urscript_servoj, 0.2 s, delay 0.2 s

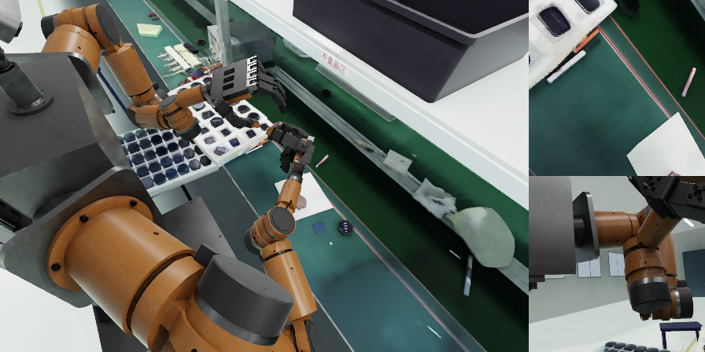R joints 117 -81 40 96 -34 -42 -24, 410 -67 259, -46 85 26, -49 -49 72, 49, tips -94 -72 151, -111 -134 152, -77 -139 150, -38 -91 42, -19 -109 34. L joints -102 -105 -54 100 -84 23 -75, 413 -22 292, 36 -34 -87, 93 4 37, 76, tips -95 68 154, -122 149 154, -97 167 151, -37 90 42, -19 109 35. Camera 70 -559 823, 32 51 -80, 84 -54 0
servoj([2.0388, -1.4112, 0.7007, 1.6803, -0.5986, -0.7380, -0.4118]) # right
rq_move(171) # right
set_thumb([-0.094, -0.072, 0.151]) # right
set_index([-0.111, -0.134, 0.152]) # right
set_middle([-0.077, -0.139, 0.150]) # right
set_ring([-0.038, -0.091, 0.042]) # right
set_little([-0.019, -0.109, 0.034]) # right
servoj([-1.7785, -1.8266, -0.9472, 1.7427, -1.4627, 0.4039, -1.3114]) # left
rq_move(126) # left
set_thumb([-0.095, 0.068, 0.154]) # left
set_index([-0.122, 0.149, 0.154]) # left
set_middle([-0.097, 0.167, 0.151]) # left
set_ring([-0.037, 0.090, 0.042]) # left
set_little([-0.019, 0.109, 0.035]) # left

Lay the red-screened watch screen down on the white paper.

rq_move(175) # right
set_thumb([-0.094, -0.071, 0.151]) # right
set_middle([-0.076, -0.138, 0.150]) # right
servoj([-1.8048, -1.7961, -0.8994, 1.8020, -1.6251, 0.4606, -1.1688]) # left
rq_move(128) # left
set_thumb([-0.095, 0.069, 0.153]) # left
set_middle([-0.098, 0.168, 0.151]) # left
set_ring([-0.037, 0.091, 0.042]) # left
